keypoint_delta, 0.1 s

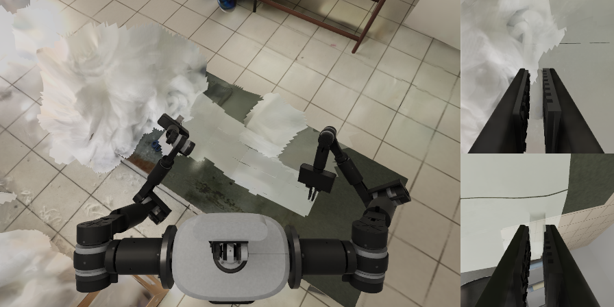R 355 1189 289, -6 78 -63, 82 -32 -47, 8. L -270 1138 638, -15 75 64, 75 51 -43, 8. Camera 1414, -1 92 39, 100 1 0

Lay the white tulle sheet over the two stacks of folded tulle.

R502500510509498497495503505 L502501507494496503506505496
